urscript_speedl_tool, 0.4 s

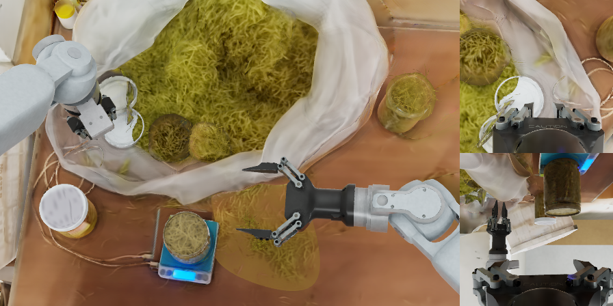R 16 1017 230, -97 21 10, -10 1 -99, 101. L -260 1204 411, 0 100 0, -83 0 -56, 31. Camera 1250, 0 96 29, 100 0 0

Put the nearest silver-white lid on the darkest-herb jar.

speedl(in_tool([0.000, 0.000, 0.000, 0.00, 0.00, 0.00]), a=5) # right
rq_move(0) # right
speedl(in_tool([0.000, -0.001, 0.031, 0.00, 0.00, 0.00]), a=5) # left
rq_move(179) # left
